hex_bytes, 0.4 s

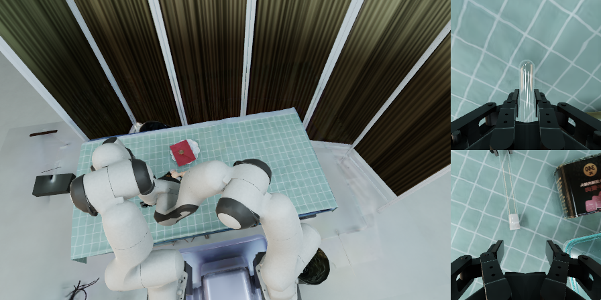R -356 1120 419, -15 97 18, 85 3 52, 56. L -486 1175 548, 13 98 -16, 76 0 64, 19. Camera 1216, -1 84 54, 100 1 0

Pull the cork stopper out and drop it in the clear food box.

8067A89358038206EB6A080080480A800800800FFD
